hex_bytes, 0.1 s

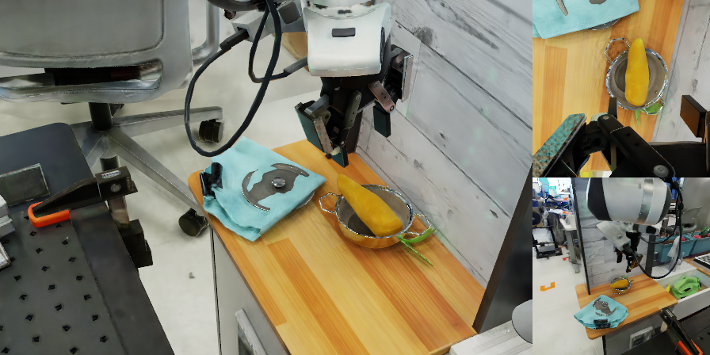R 108 489 630, 16 98 13, 78 -21 59, 58. Camera 633, 0 65 76, 100 0 0

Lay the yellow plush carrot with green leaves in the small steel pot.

8008008008008008004EE
